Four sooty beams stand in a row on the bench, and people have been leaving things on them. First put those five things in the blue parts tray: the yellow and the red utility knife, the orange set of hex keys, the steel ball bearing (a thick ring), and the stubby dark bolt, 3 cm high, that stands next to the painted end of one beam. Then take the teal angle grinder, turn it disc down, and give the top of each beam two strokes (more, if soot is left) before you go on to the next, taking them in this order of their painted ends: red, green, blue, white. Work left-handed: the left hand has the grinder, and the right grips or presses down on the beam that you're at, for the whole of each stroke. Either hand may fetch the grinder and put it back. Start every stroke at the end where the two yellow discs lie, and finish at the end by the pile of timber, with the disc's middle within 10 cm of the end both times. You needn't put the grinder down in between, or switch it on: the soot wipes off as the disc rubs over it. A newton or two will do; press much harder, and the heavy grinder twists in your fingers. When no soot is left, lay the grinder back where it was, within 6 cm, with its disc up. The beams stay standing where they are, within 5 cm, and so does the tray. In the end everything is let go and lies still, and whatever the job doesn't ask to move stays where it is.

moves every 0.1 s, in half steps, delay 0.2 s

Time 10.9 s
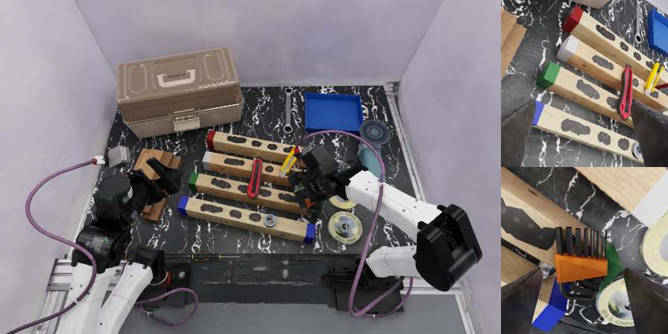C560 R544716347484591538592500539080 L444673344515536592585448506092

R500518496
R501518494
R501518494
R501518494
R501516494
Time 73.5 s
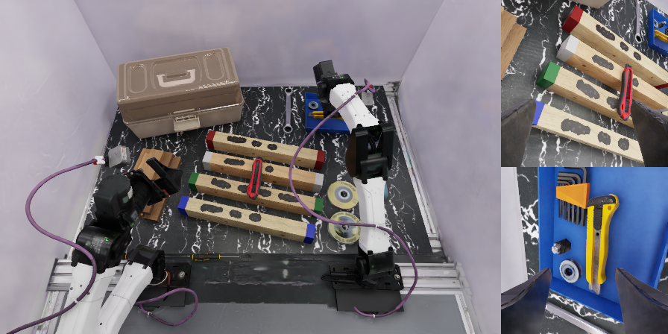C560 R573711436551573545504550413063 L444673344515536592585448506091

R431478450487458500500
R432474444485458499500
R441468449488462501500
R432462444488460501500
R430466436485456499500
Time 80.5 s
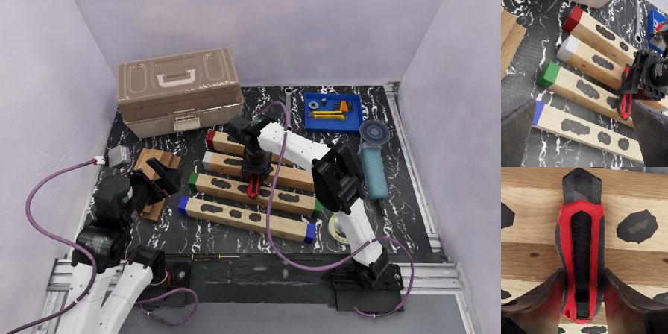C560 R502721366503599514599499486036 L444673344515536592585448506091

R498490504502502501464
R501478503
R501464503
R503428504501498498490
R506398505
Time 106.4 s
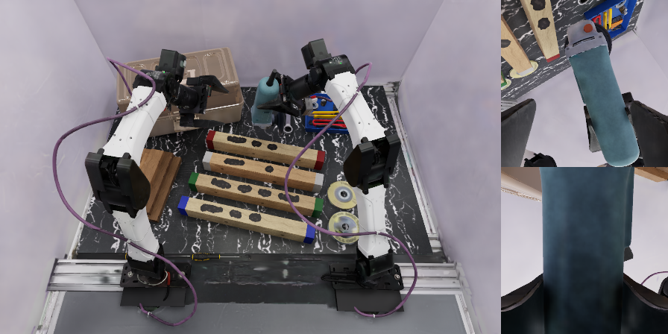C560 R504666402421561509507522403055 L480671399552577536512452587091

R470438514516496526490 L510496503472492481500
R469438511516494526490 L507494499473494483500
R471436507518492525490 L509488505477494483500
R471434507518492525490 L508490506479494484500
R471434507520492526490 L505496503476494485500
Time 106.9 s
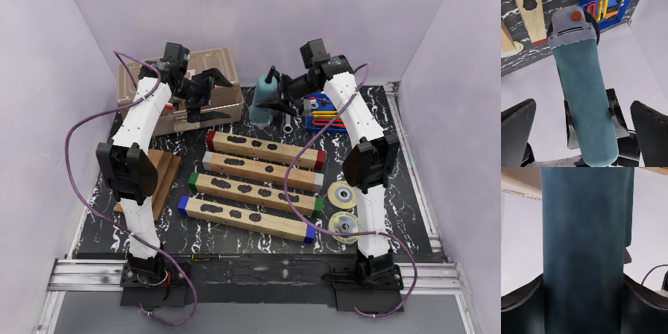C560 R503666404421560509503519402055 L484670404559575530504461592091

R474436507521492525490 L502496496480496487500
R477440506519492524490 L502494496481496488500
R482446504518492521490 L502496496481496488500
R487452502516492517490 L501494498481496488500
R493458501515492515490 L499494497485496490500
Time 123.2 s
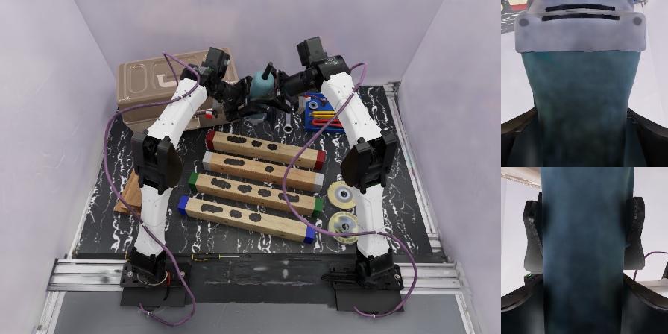C560 R500664405418556511501521402055 L510677408570569516498479598059

R499478497512496504490 L503500506
R500476496510498503490 L504496505
R500476496510498503490 L503496506
R500476496510498503490 L504496505
R500476496510498503490 L502498505
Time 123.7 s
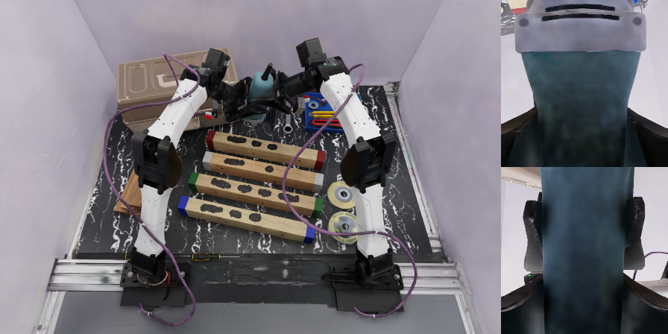C560 R500664406417555510502521402055 L510678408570569517498479598058

R500478496508498502490 L502498505
R501478494508498502490 L501498503
R501480494506498501490
R499480493506498501490
R499480493505498503537
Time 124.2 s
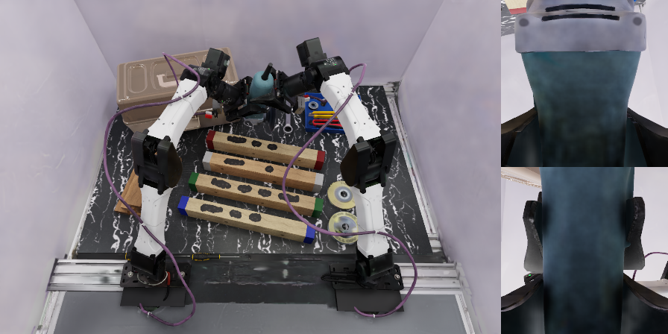C560 R500664406417555511502522402055 L510678409570569517498478598058

R499480493505498503537
R499482493505498503535
R500496500
R501516507493504496500 L502496501
R501528512489506494500 L502494501
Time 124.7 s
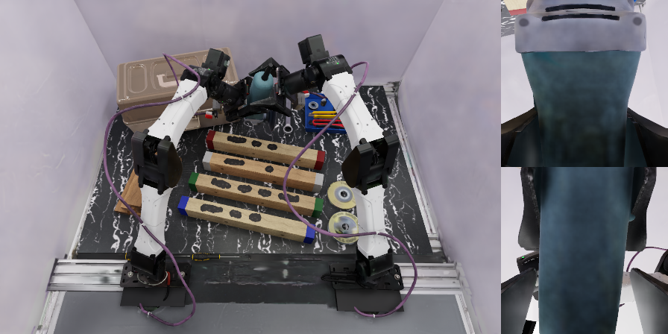C560 R499659404415552512504528404091 L510678409570569517498478597058

R502528513489506494500 L502496501
R516532513489506494500 L496494500
R528534515491504495500 L491492500
R556542518491504495500 L481490497504502502490
R581548518491504495500 L476490494
R584550517490504497500 L474488493504504502490
R587532510495500497500 L473490488511508508490
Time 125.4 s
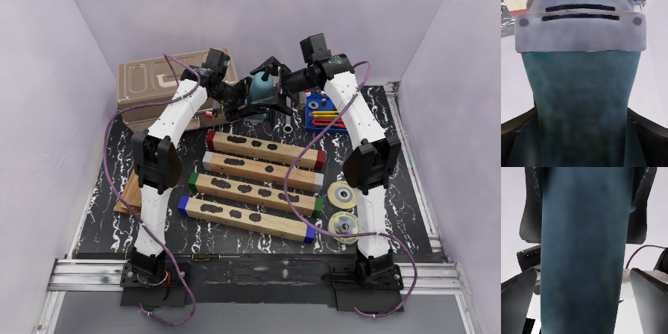C560 R500658404415552512504529404091 L510678409570569517498477597058

R581506497502494501500 L473492479519514512490
R566492487513486500487 L480496469526522518490
R550490483522480498487 L486496463535526523490
R540508485532476494490 L488486462543528525490
R533530484538470493500 L488476462550530526490
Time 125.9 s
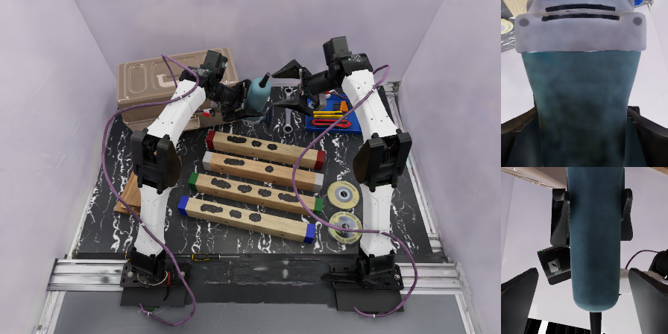C560 R516664408417554513503527404088 L508681408569570517506471596058

R531554485539468491500 L494468461554532526490
R535560485541468490500 L497462462557534525490
R535556485543468491500 L498462465557532525490
R535544485551466493500 L496468469557532525490
R535530485557466494500 L492474473557530525490
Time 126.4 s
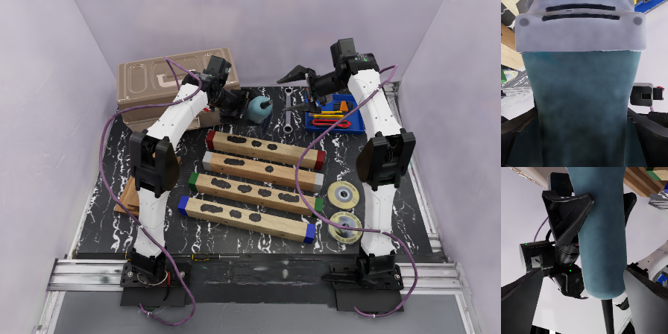C560 R522668405418555512520548415079 L507686402563576519531453583058

R535524485560466493500 L489480478556528527490
R536518483562466494500 L489482483558526528490
R535514485565466493500 L489482487559526529490
R536516483565466493500 L489480490559526529490
R535518485562466494500 L489476492558526531490
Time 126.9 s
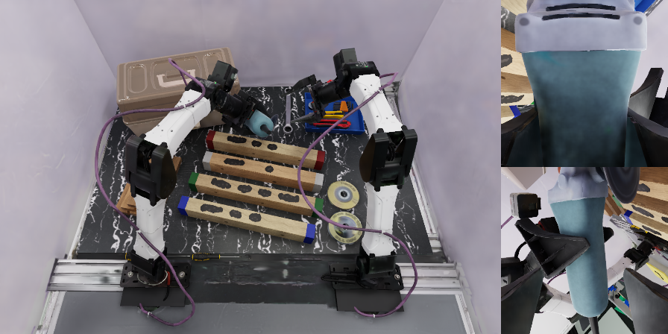C560 R527678402418557511538567436079 L509687395559577523554441560058

R537520486562466494500 L489474494557526532490
R536522487562466494500 L488476498556526536490
R536522487562466494500 L488478498551526540490
R534520486562466494500 L483482498549524544490
R534520486562466494500 L479484498548524546490
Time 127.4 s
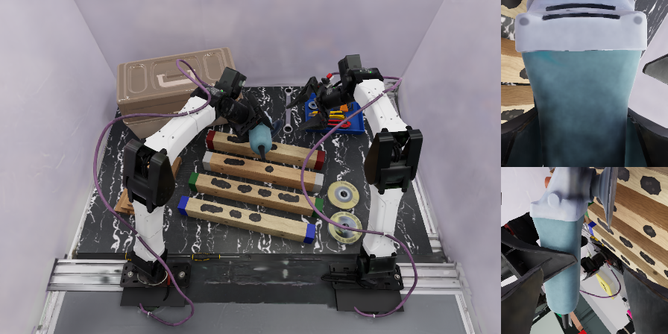C560 R532684400419557512551580467079 L510690389555579527573439531058

R534520486562466494500 L476482499547522547490
R534520486564466495500 L473480499546522549490
R533520488564466495500 L470476500548520550490
R533520488564466495500 L467474503548520550490
R532520490564466495500 L466470505550520551490
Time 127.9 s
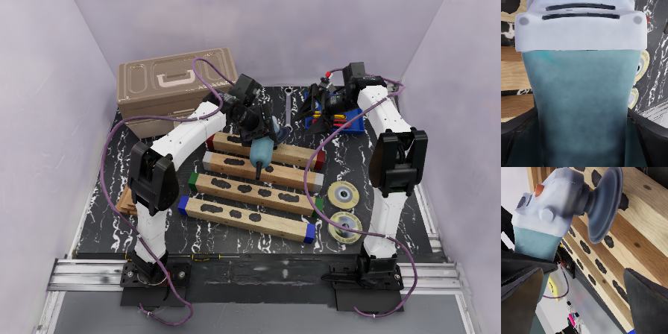C560 R536690397419557514557582499079 L513693383547583528586450504058

R534522491562466494500 L464468508550520551490
R534522491562466494500 L460468511552518552490
R534522491562466494500 L457468513552516552490
R532524490562464494500 L454468514553514553490
R531522489562464494500 L450466521550508547490
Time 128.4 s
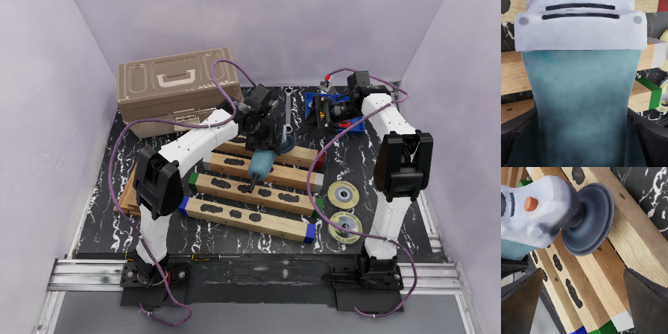C560 R541697394419556516558573538079 L515697377538587531591470472058

R530522491562464494500 L446466526546502542490
R531524489562466494500 L440464532539492534490
R531524489561466496500 L438466537534484529490
R532524490561466496500 L438468540532480526490
R531522492561466496500 L438468540530478525490
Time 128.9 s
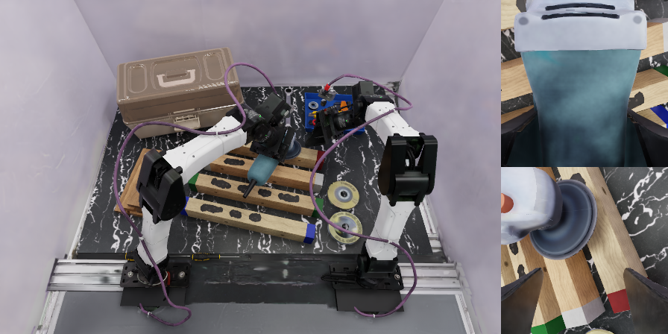C560 R546703392419556517551556565079 L518697373534587534587484454058

R530522491561466496500 L439468538530478525490
R525518491556468496500 L440468536528478524490
R520512492548472498500 L442470537529478522490
R516506495541476499500 L446474535526480520490
R514504491536480501500 L455486535523482521490
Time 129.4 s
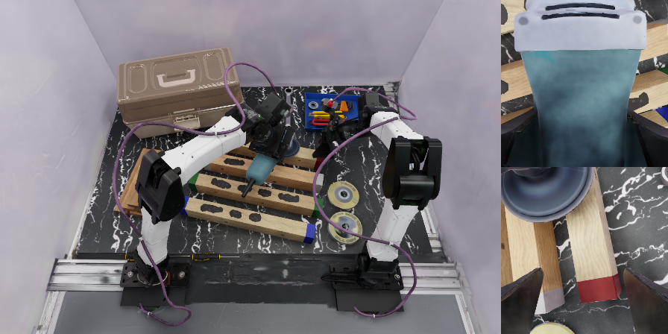C560 R552711390418554518538528588079 L516695373532587537588487454058

R515506490531482501500 L462500534518484521490
R514506487529484501500 L469510533515484519490
R509500491521488502500 L474512532513486518490
R507500490519490503500 L481512528510488515490
R507500490519490503500 L484512526510490512490
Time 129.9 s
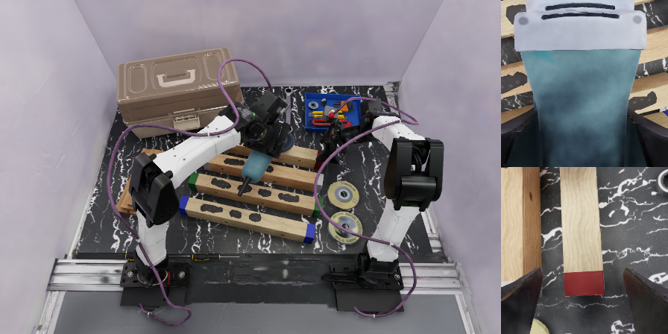C560 R554714389417553518528510596079 L512691374528585544590493456058

R508498489516492504500 L489510521509492509490
R507496490511494506500 L493512517505494507490
R505492491506498505500 L497512514504496505490
R503492490503498506500 L501512512
R501492489502500505500 L503512508
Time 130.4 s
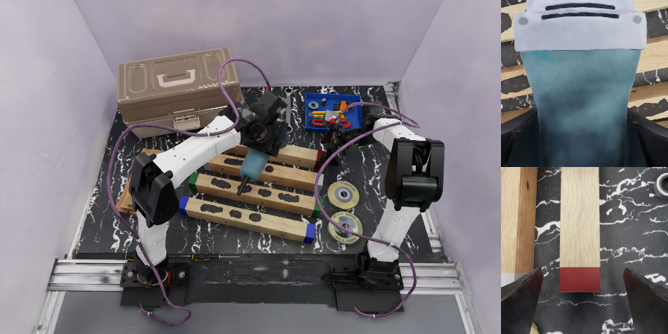C560 R555715389417553518523502597079 L510691376523585548591498459058

R501492489502500505500 L505510507
R501492489 L504508505
R501494494 L504504505
L503498504
L503496504
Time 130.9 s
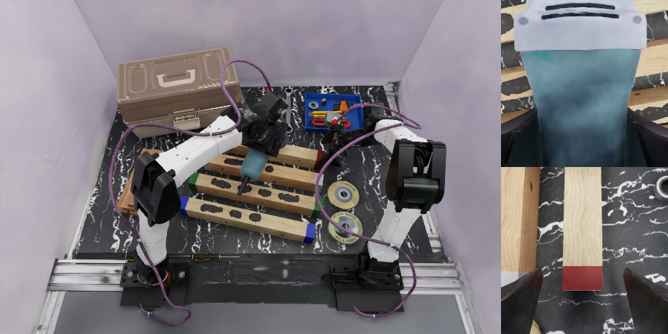C560 R555714388416552519523501597079 L510693377521585548592500460058

L503496504
L502496501
L502496501
L501496503
L502496501
hold
L501496503
hold
R500512504502500501500 L530506495500500500490
R501524507 L557516490498500499490
R502532510504500500500 L584524483496500500490
R502530510 L580520486
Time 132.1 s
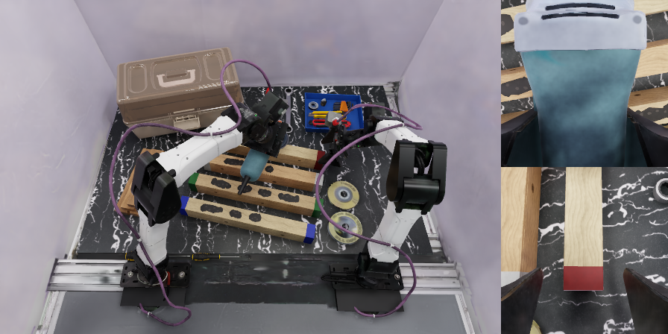C560 R555714388416550519523500597079 L510693377521585549592501460058

R503538508 L589514477496502495490
R502544505 L584508474498500495490
R501554503 L586502478499498493490
R502550501 L568496486501496494490
R500556500 L557498487
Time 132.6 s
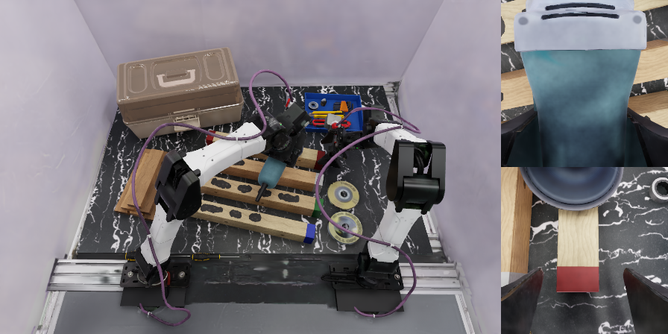C560 R555717389416550521523496597079 L524701374521586546590501457058

R501562498493500501500 L546498486
R500552496493500501500 L527492492502494501490
R501538494490500502500 L513486498502494501490
R500522496493500501500 L496480498502494501490
R501516498 L494476499502494501490
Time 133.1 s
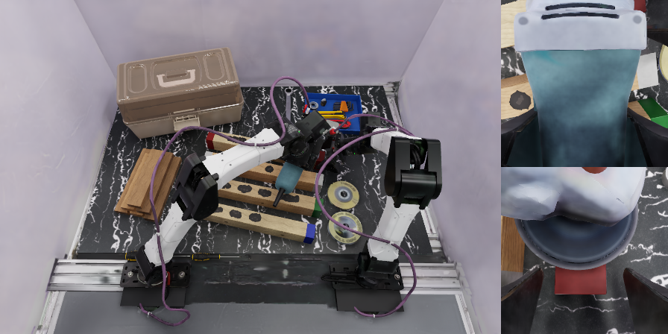C560 R555724388416550520523498597079 L536705372524586545589499455058

R501514498496500500460 L497474501503494499490
R501516498496500500460 L502472501504494497490
R501516498496500500460 L499462502506494492490
R501516498496500500460 L495458504511496488490
R501514498496500500460 L491474500508498489490
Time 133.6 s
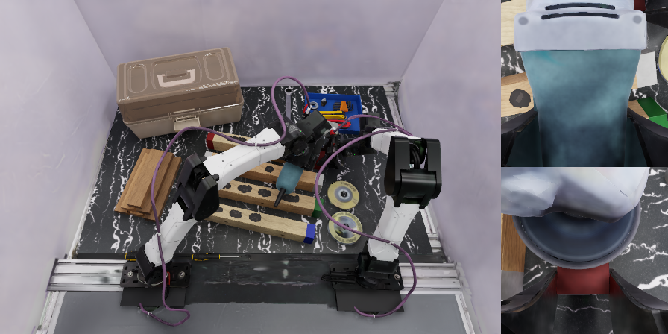C560 R555724388416550520523499597044 L536704372523586546590499456058

R501514498496500500460 L488482498506500489490
R501516498 L483482493505500491490
R501516498 L483474493505502491490
R501516498 L480480492501504494490
R504516500497500494490 L472488492499504497490
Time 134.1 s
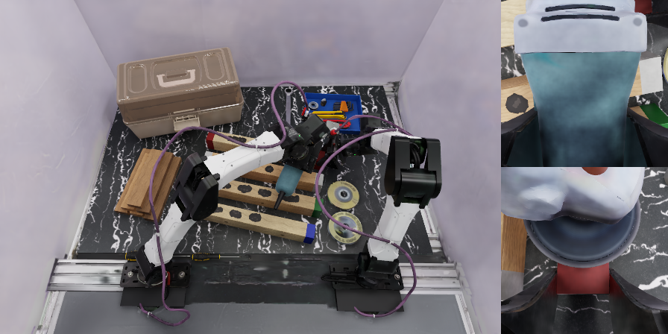C560 R555724388415548520523500597044 L536708372523585547590499457058

R504516500497500494490 L464488495497504496490
R504516500497500494490 L456486497497506496490
R504516500497500492490 L444486500496506495490
R504516500497500492490 L435484504495504497490
R504516500496502491490 L415488507495504497490
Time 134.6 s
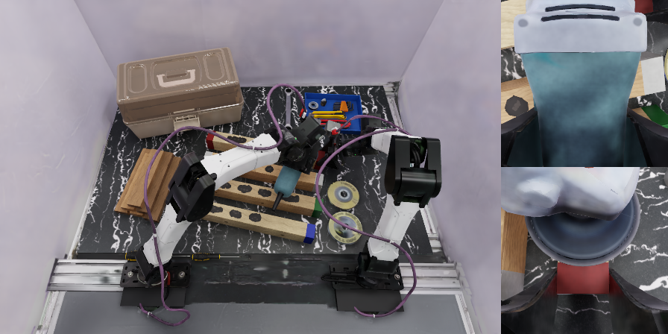C560 R555724388414547520523500597044 L535709373526584548590497456058

R504516500497502492490 L401492509495502497490
R504516500497500492490 L405494504495504497490
R504516500496500491490 L402496502493504496490
R504516500497500492490 L404500502493504496490
R504516500497500492490 L420502497494506495490
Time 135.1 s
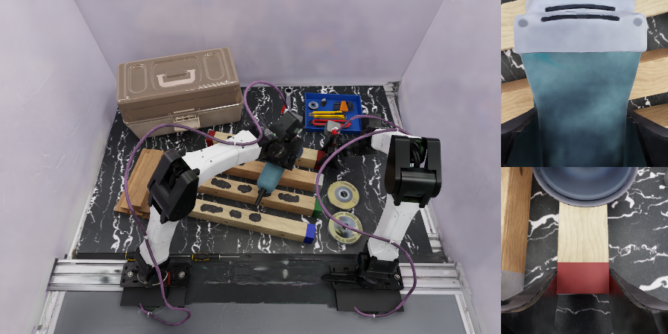C560 R555724388414547520523500597044 L521708376525584548591497458059

R504516500497500492490 L415506494493508496490
R504516500497500492490 L412508495491508495490
R504516500497500492490 L422508493491508495490
R504516500497502492490 L415510494491508495490
R504516500497502492490 L411514494491506495490
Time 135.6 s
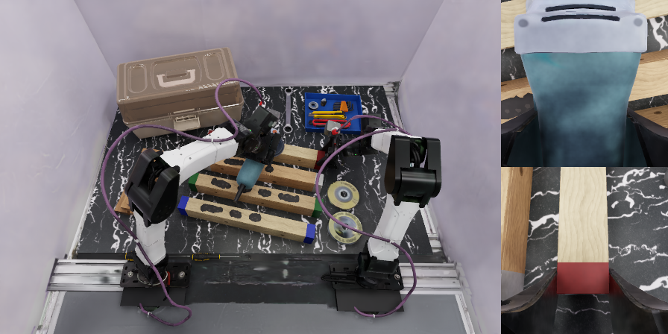C560 R555724388414547520523501597044 L505709380525584548591497459058

R503516499497500492490 L422514489490508493490
R504516500497500492490 L418516488490508493490
R504516500497500492490 L417516490489510492490
R504516500497500492490 L430518488489512492490
R504516500497502492490 L427518489489510492490
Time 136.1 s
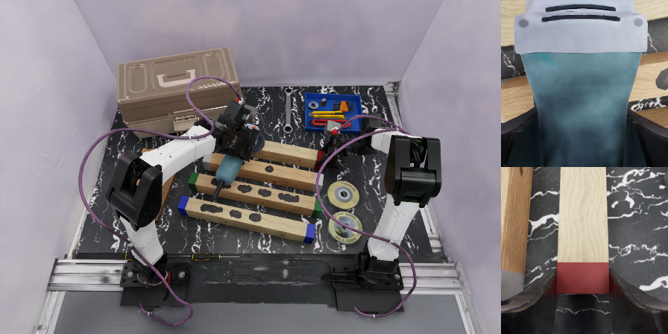C560 R555724388414547520523501597044 L489709384523584549592497461058

R504516500497500492490 L424520489489510490490
R504516500497500492490 L436520484489510490490
R504516500497500492490 L447520477488510489490
R504516500497500492490 L459522470487508491490
R504516500497500492490 L493494469489508490490
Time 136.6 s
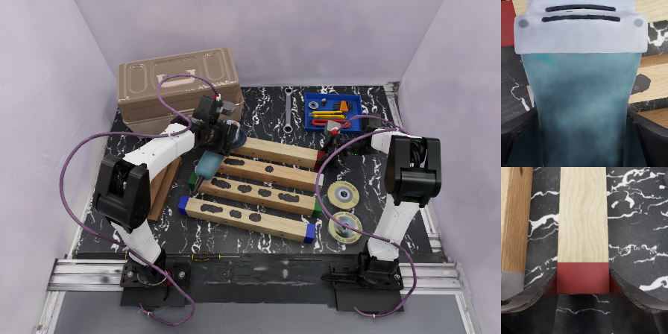C560 R555724388414547520523501597044 L473709388523584549593497463058

R504516500497502492490 L523466469493508487490
R504516500497500492490 L541440474498508487490
R504516500497500492490 L569438473495506488490
R504516500497500492490 L598440473494508490490
R504516500497500492490 L615452475494508490490
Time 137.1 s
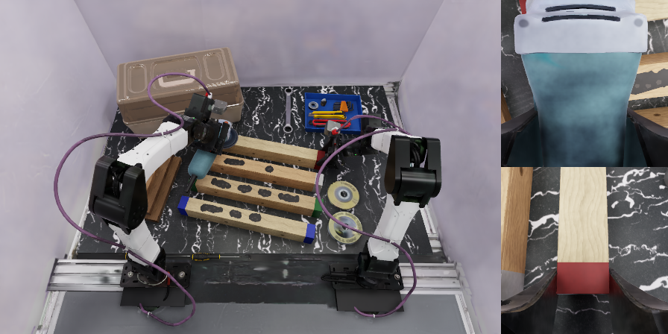C560 R555724388414547520523501597044 L468708388520585549594498466058

R504516500497502492490 L626472471492510489490
R504516500497500492490 L621494471491508491490
R504516500497500492490 L610508472489502494490
R504516500497500492490 L599514471489500499490
R504516500497502492490 L595510471491498500490
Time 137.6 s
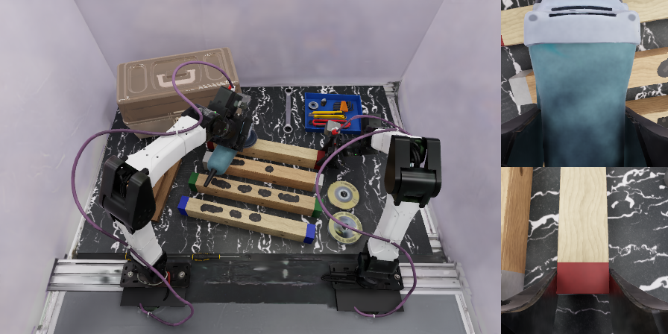C560 R555724388414547520523501597044 L487697384522584549592499461058

R504516500497500492490 L589504477
R504516500497500492490 L569498484
R503516499497500492490 L560496489497500496490
R504516500497502492490 L550498490
R504516500497502492490 L543502491
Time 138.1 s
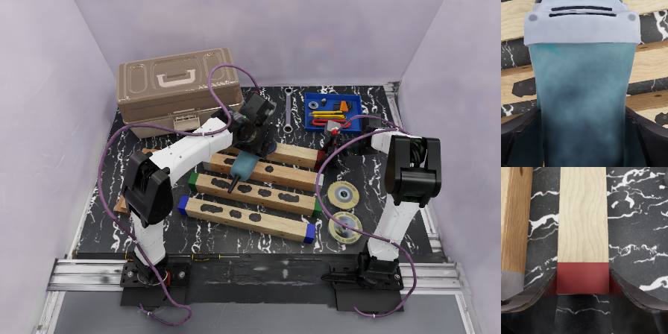C560 R555724388414547520523501597044 L504698379521586547592499460058

R504516500497500492490 L539506494499498502490
R504516500497500492490 L534508491
R504516500497500492490 L532506490
R504516500497500492490 L530504491
R504516500497500492490 L527502492
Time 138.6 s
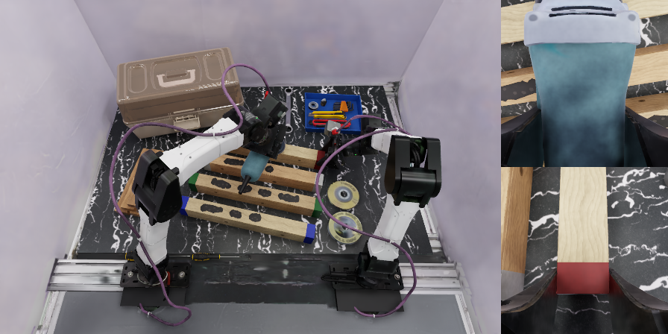C560 R555724388414547520523501597044 L510697378520585548592500461058

R504516500497500492490 L525500495498502499490
R503516499497500492490 L525500495
R504516500497500492490 L518502496
R504516500497500492490 L514504496
R504516500497502492490 L509506496
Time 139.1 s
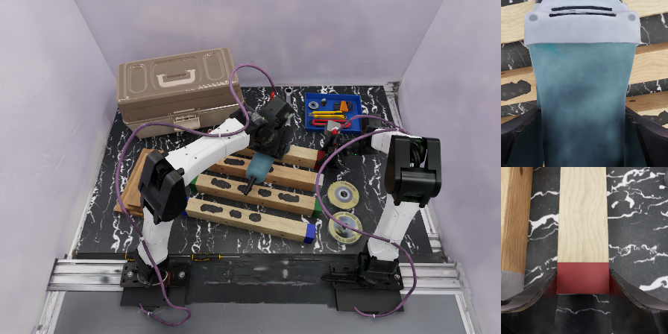C560 R555724388414547520523501597044 L514697377521585548592500460058

R504516500497500492490 L508506497
R504516500497500492490 L508506497
R504516500497500492490 L508506497
R503516499497500492490 L506504497
R504516500497500492490 L506500497
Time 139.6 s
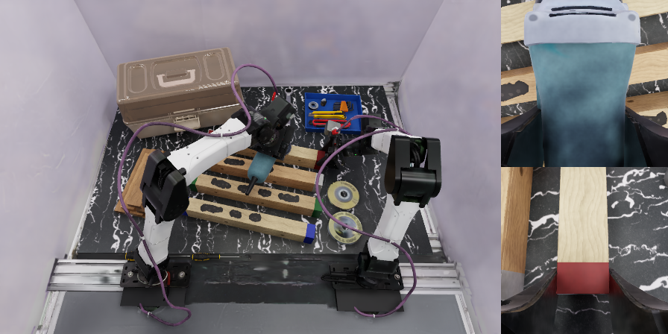C560 R555724388414547520523501597044 L514697377520586547592500460058

R504516500497500492490 L504498497
R504516500497500492490 L503496499
R504516500497500492490
R503516499497500492490
R504516500497502492490
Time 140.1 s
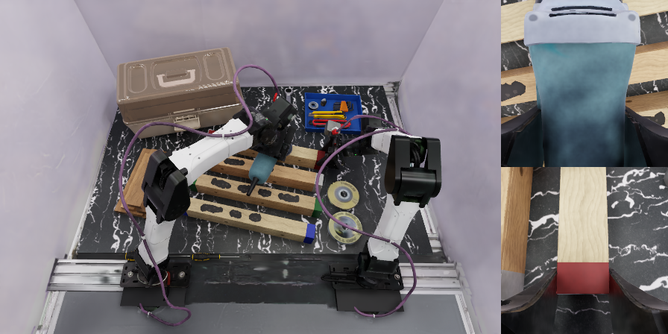C560 R555724388414547520523501597044 L515698377520586547592500460058

R504516500497500492490
R504516500497500492490
R503516499497500492535
R504516500497502492535
R504516500497502492533
R502500501501500494500
R498488504
R496486503
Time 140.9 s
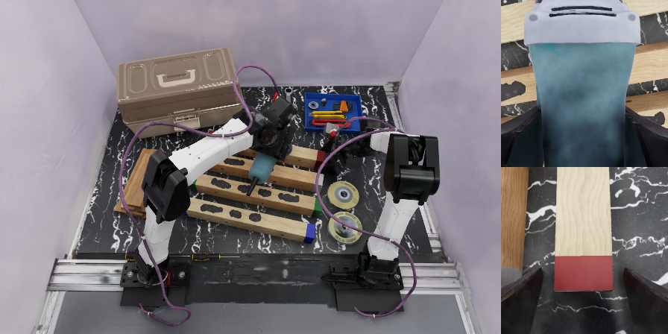C560 R556728388415550519523503597078 L515698377520586547592500460058

R496486503
R501472503 L500494500499498497490
R506460501 L500486500497498496490
R509436500502502501500 L500476504494492490490
R512414504499504502500 L502468510490486484490
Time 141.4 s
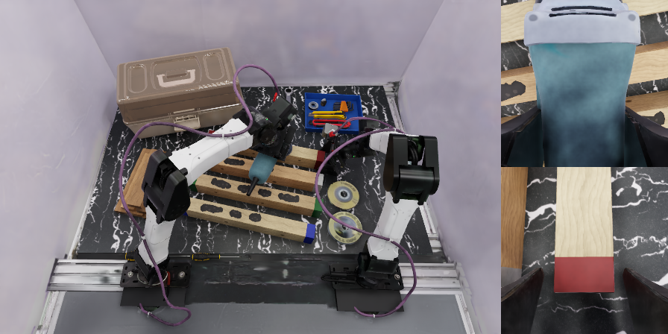C560 R556728387416551518523503597078 L515697377520586547592500460058

R511402508492512503514 L501468516484478474490
R509404509484516505514 L495474522479470466490
R502422505469524508510 L491484527474466464490
R496440503458530512500 L491490525470464462490
R489452503451536512500 L498488521470464459490
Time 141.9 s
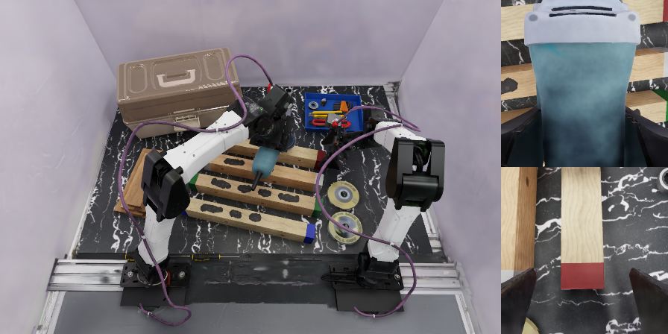C560 R556716388416551519525505597091 L516691379527585545594487470058

R488454505449538511500 L509484518470466455490
R484450510451538512500 L517480516471468451490
R479444514453538512500 L524474515472470447490
R479444514453538512500 L526470516473470445490
R480444517453538512500 L529466518474470441490
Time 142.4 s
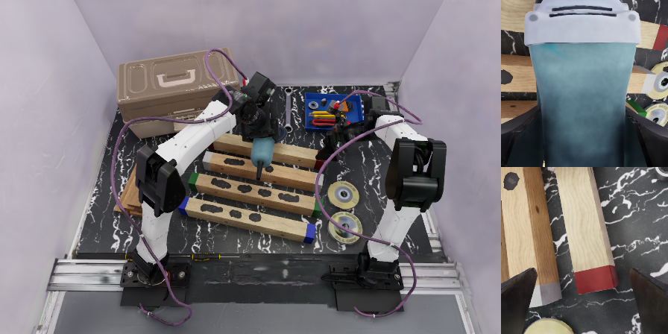C560 R554710389417552521542532585091 L511689384530586540595468497058

R481442519455538512500 L530462520475468440490
R482444518453540512500 L532460521474470437490
R481450515451540511500 L532460517472470438490
R480452512451540512500 L530458511468472440490
R479452514451538512500 L532456508465472443490
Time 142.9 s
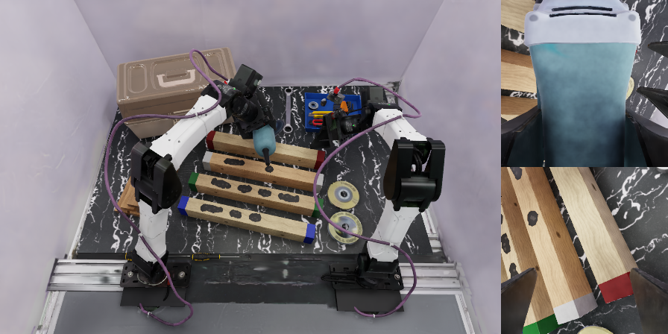C560 R551704391419553523553553566091 L511687389538584538585452522058

R479454514451538512500 L535452507462474444490
R481456515451538511500 L537450506459474445490
R481460515451538512500 L538448509456476445490
R481466515449538511500 L538446509455476444490
R480468517449540511500 L536446505452476445490
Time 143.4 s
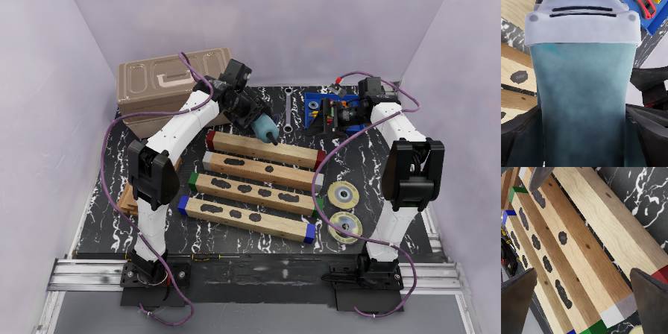C560 R546696393421555526561572534091 L509684395543583536564444553058

R480470517447540511500 L532448499450476444490
R480474517446538512500 L531448496447476445490
R481476519446538512500 L533448493447478443490
R481476519446538512500 L533444493447478443490
R482478518444538511500 L536442492448478441490
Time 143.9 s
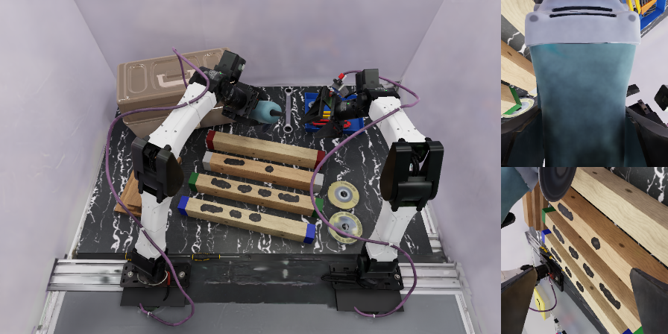C560 R542689395423557527560580501091 L509681401547583532539448576058

R480476517444538511500 L537440490446480440490
R479476518445540510500 L536440487449482442490
R482478518445540510500 L537440486451486443490
R482478518445540510500 L537444481458494446490
R481478519446540512500 L538446475463500449490
